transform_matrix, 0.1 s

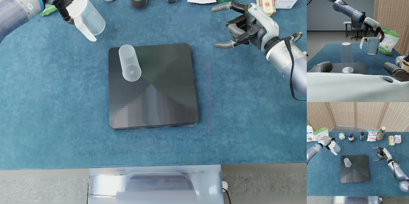R 472 -150 216, 0 100 1, 100 0 0, 89, tips -27 77 125, -45 156 130, -35 75 73, -49 70 65, -64 71 56. L 566 218 155, -7 -40 -91, 92 -38 9, 73, tips 13 82 128, 29 147 143, 37 67 97, 46 70 74, 63 69 66. Camera 147 2 700, 26 0 -97, 1 -100 0
right matrix: 0.000 1.000 -0.002 0.472 -0.005 0.002 1.000 -0.150 1.000 0.000 0.005 0.216; gripper: 0.089; thumb: -0.027 0.077 0.125; index: -0.045 0.156 0.130; middle: -0.035 0.075 0.073; ring: -0.049 0.070 0.065; little: -0.064 0.071 0.056
left matrix: 0.386 0.920 -0.072 0.566 0.835 -0.381 -0.398 0.218 -0.393 0.093 -0.915 0.155; gripper: 0.073; thumb: 0.013 0.082 0.128; index: 0.029 0.147 0.143; middle: 0.037 0.067 0.097; ring: 0.046 0.070 0.074; little: 0.063 0.069 0.066

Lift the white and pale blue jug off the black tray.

right matrix: 0.002 1.000 -0.002 0.472 -0.006 0.002 1.000 -0.150 1.000 -0.002 0.006 0.216; gripper: 0.096; thumb: -0.027 0.077 0.124; index: -0.044 0.155 0.130
left matrix: 0.444 0.895 -0.038 0.576 0.878 -0.442 -0.184 0.255 -0.181 0.049 -0.982 0.137; gripper: 0.027
